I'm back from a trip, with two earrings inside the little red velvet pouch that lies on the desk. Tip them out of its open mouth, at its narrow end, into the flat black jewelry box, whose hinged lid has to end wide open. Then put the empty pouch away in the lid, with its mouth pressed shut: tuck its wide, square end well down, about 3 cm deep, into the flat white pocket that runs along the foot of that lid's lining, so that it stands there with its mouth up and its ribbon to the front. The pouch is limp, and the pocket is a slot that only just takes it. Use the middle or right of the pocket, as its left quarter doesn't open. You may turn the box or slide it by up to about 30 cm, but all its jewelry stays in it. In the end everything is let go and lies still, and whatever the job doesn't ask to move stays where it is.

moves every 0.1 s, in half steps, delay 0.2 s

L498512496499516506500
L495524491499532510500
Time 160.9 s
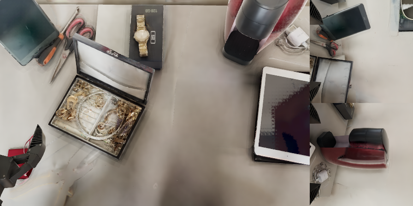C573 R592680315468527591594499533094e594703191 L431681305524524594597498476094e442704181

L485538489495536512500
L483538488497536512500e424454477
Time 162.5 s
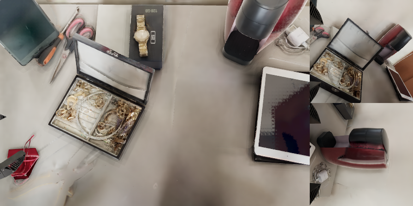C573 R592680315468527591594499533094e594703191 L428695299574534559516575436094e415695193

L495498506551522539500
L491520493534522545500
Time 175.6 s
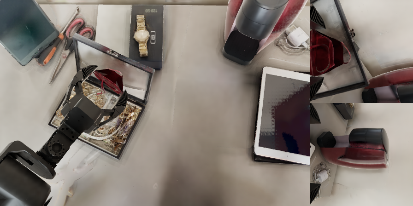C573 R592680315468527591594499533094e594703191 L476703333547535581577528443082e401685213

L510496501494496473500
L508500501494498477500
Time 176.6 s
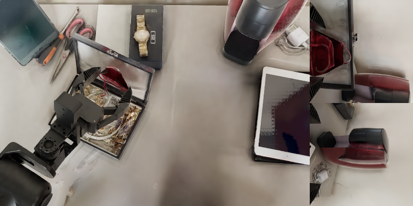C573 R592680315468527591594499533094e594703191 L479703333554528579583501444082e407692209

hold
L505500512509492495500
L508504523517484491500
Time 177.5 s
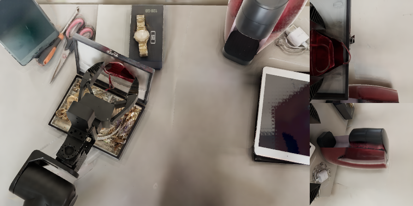C573 R592680315468527591594499533094e594703191 L481705340543510590590502457082e418700206

L501526494
L501526494
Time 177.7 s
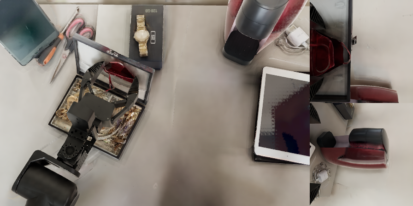C573 R592680315468527591594499533094e594703191 L481705340543509590590503457082e419701206

L501526494496500502500
L501528492494500503500
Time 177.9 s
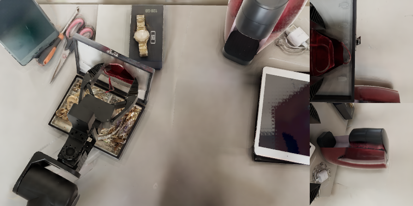C573 R592680315468527591594499533094e594703191 L480707340543509590590503457082e419701206

L503524492494502503500
L503522494494502503500
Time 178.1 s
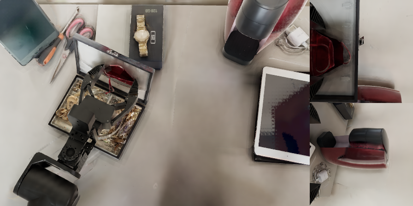C573 R592680315468527591594499533094e594703191 L480709339543511590590502457082e419701205

L501522494494500501500
L501518494
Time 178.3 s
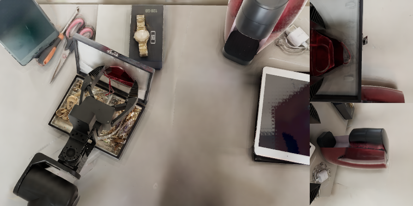C573 R592680315468527591594499533094e594703191 L480711339543512590590503457082e419701205

L503514494
L502512496
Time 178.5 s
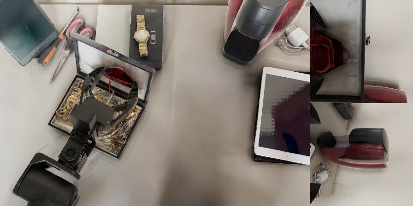C573 R592680315468527591594499533094e594703191 L480711339543513589590502457082e419701205

L502510498
L502510498
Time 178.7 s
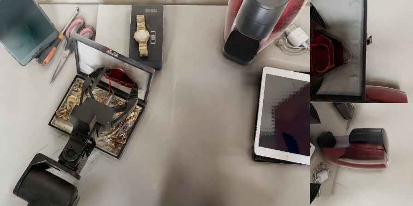C573 R592680315468527591594499533094e594703191 L480711339543513589590502457082e419701205

L502510498
L502508498
L500504498
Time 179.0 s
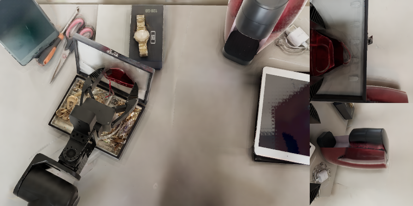C573 R592680315468527591594499533094e594703191 L480712339543514589590502457082e419701205

hold
hold
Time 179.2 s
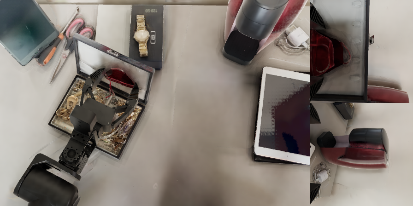C573 R592680315468527591594499533094e594703191 L480713339543514589590502457082e419701205

hold
hold
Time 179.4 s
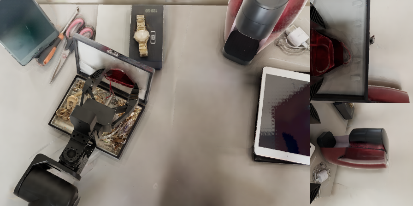C573 R592680315468527591594499533094e594703191 L480713338543514589590502457082e419701205

L500500500500500502514
L500500500500500502513
L500498500500500500510
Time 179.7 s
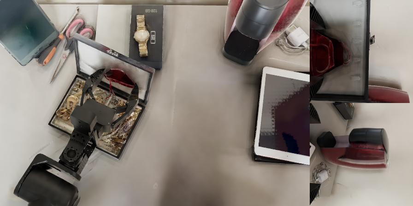C573 R592680315468527591594499533094e594703191 L480713338543514589590502457083e419701205

L500498500500502500506
hold
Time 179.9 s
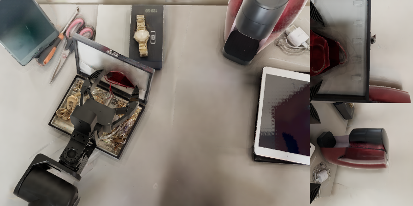C573 R592680315468527591594499533094e594703191 L480713338543515589590502457093e419700205

hold
hold
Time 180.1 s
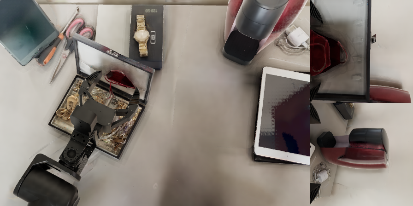C573 R592680315468527591594499533094e594703191 L480713338543515589590502456095e419700205

hold
L498482482494500501500
L497466462486498503500
L520458458488500503500
